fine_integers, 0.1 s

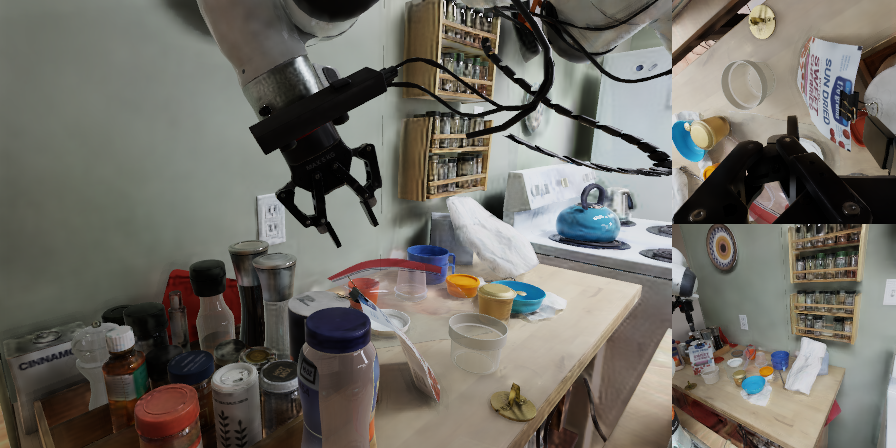R 411 416 250, -21 -39 -90, 45 78 -44, 52. Camera 52 770 368, 73 -65 -21, -67 -74 -1
41088,41560,25010,-7646,-28620,6731,5192

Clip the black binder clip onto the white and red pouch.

41354,41434,25073,-7238,-28703,6673,5231
